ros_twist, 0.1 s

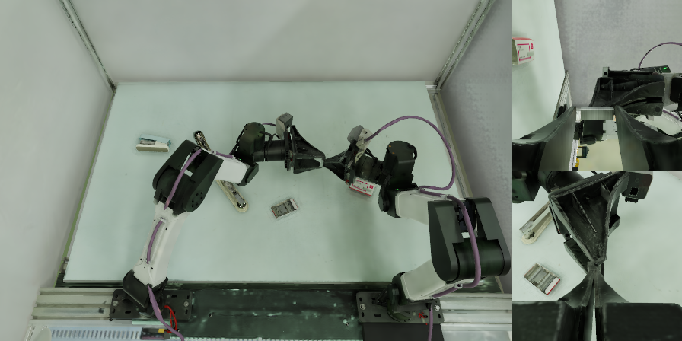R 343 -140 146, 50 86 -15, 86 -50 -2, 1. L 361 -120 137, 9 -100 -2, 5 -2 100, 42. Camera -180 13 973, 51 3 -86, 2 -100 -3

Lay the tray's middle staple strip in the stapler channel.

right_twist: {linear: {x: 0.000, y: 0.000, z: 0.000}, angular: {x: 0.00, y: 0.00, z: 0.00}}
right_gripper: {position: 0.006}
left_twist: {linear: {x: 0.000, y: 0.000, z: 0.000}, angular: {x: 0.00, y: 0.00, z: 0.00}}
left_gripper: {position: 0.030}
